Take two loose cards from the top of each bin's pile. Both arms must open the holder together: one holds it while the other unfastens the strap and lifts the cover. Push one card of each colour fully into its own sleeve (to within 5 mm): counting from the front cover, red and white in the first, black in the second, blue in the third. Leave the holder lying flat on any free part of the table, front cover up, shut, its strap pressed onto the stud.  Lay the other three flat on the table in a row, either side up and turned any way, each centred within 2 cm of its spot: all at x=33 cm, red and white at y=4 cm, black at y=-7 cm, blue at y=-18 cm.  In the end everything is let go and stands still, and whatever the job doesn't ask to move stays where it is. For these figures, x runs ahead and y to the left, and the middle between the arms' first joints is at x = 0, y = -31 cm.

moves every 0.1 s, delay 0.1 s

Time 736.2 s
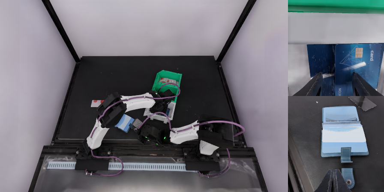C559 R482722330430559541551501586000 L521731364516597521595491471034

L501498503
L500499502
L499499502
hold
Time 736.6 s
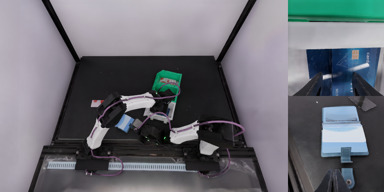C559 R482722330430559541551501586000 L522731364517596521595490471034

hold
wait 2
L504499503503500501511
L507497505505499501511
L508497505505499501507
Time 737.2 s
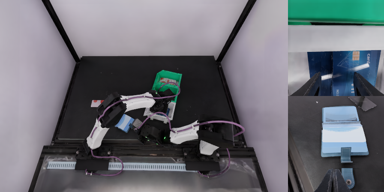C559 R482722330430559541551501586000 L522730365517596523595490471044

L510499503505500501511
L509504500504500502510
L510506499504500503507
L512510496502500503507
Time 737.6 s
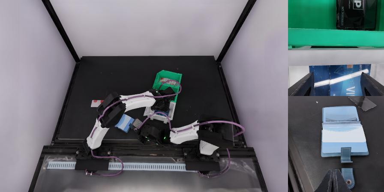C559 R482722330430559541551501586000 L524726368518594529596491472054

L512514493501501503507
L509518491499501504505
L504519491499501504500
L503516492499501504500
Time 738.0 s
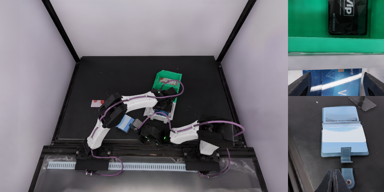C559 R482722330430559541551501586000 L527727368518594530596491472061

L502514492499501504500
L502514492499501503500
L502514492499501503500
L502514492498501503500
L502514493498501503500
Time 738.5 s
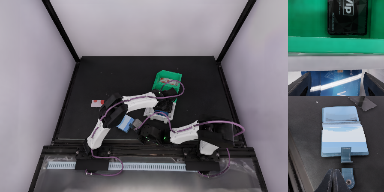C559 R482722330430559541551501586000 L527728368517594530596492472061

L501510495
L500504499
L500497500
L500496501
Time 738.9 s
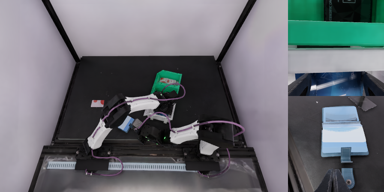C559 R482722330430559541551501586000 L528731366515594529596493471061

L499497500
L499498500
L498498500
L499498500
L499498500
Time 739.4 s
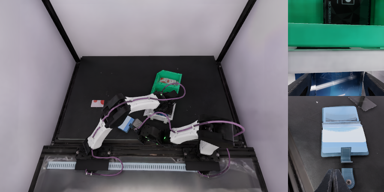C559 R482722330430559541551501586000 L528731366515594529596493471061

L499498500
L500498501
L500498501
L500498500
L501498500
L501498500
L500498500
L500498500
L501498500
L501499500
L502499499
L502501500
L502502500
L502502500
L502502500
L502502500
L502502500
L502502500
L502502500
L502502500
L502502500
L502502500
L501502500
L501502500
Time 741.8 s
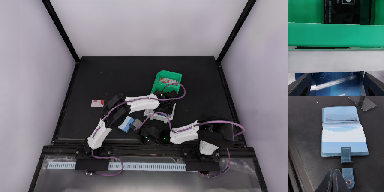C559 R482722330430559541551501586000 L528731366516594529596493472061

L500503500
L500503499
L500503499
L499503499
L499503499
L499503499
L499503500
L499503500
L499503500
L499502500
L499502500
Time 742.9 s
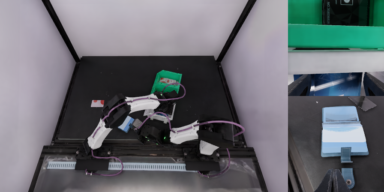C559 R482722330430559541551501586000 L528731366516594529596493471061

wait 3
L499501500
L499502500
L499503500
L499504500
L499504500
L499504499
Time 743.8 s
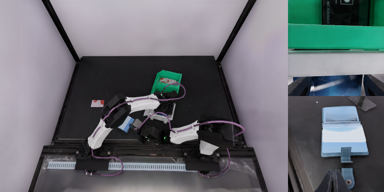C559 R482722330430559541551501586000 L529731366516594529596493471061

L498504499
L498503499
L498503499
L498503499
L498503499
L498503499
L498503499
L498502499
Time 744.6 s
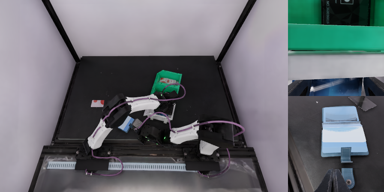C559 R482722330430559541551501586000 L528732366516594529596493471061

hold
hold
hold
hold
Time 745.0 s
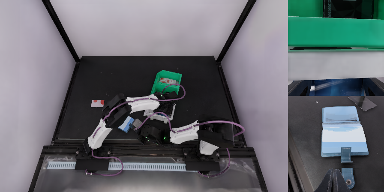C559 R482722330430559541551501586000 L528733366515594529596493472061

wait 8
L501499501500500500487
L501499501501500500487
L501499500500500500491
L501499500500500500495
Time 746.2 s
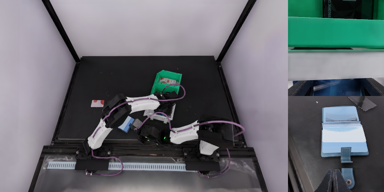C559 R482722330430559541551501586000 L528733366515594529596493472053

L500499501500500500495
L501499501501500500495
L501499500500500500505
hold
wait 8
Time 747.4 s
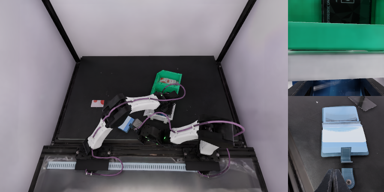C559 R482722330430559541551501586000 L528732366516594529596493471053

hold
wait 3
L500495500
L500491499
L499486499
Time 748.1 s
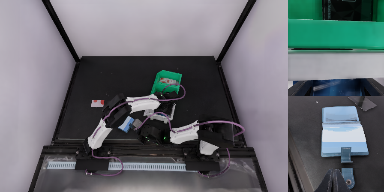C559 R482722330430559541551501586000 L528732366515595529596493472053

L499482499
L498478499
L497474499
L497470499
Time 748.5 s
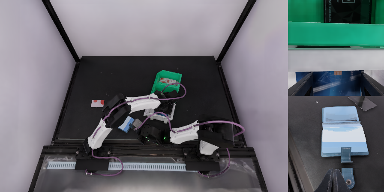C559 R482722330430559541551501586000 L528730366514595528596495472053

L496467500
L497461501502500497500
L498456502503500496500
L497453502503500496500
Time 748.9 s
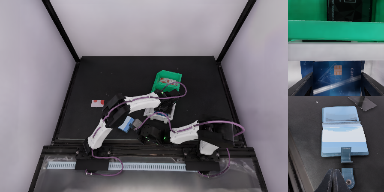C559 R482722330430559541551501586000 L527727366512596527596496472053

L497452502503500496500
L495454502502500496500
L494456502502500497500
L494464502502500497500
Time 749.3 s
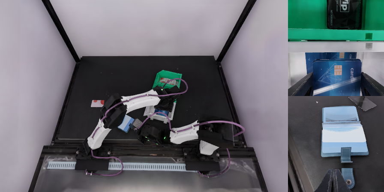C559 R482722330430559541551501586000 L527719366513595528596495471053

L495471501502500497500
L495477501502500497500
L496479501502500497500
L498478501502500497500
